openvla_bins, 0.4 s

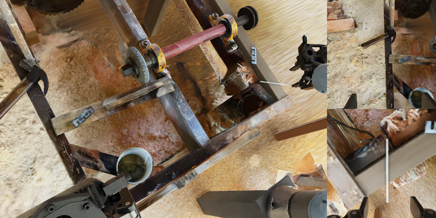R 474 -114 1003, -25 28 93, 3 -95 30, 61. L -136 130 389, -47 -19 86, 83 -42 37, 88. Camera 857, 25 -28 -93

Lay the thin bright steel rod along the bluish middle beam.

132 136 154 128 128 127 32 128 128 128 128 128 128 255
